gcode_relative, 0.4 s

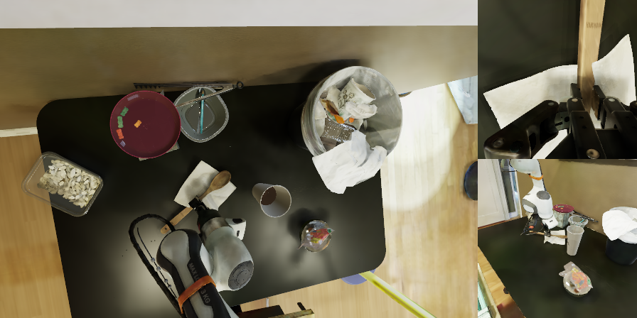R 571 102 25, 30 23 -93, 73 57 38, 16. Camera 760 121 840, -6 -20 -98, -5 -98 21

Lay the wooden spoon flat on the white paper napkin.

G91 G1 X-0.5 Y0.0 Z-0.4 A0.0 B0.0 C0.0 S0.2
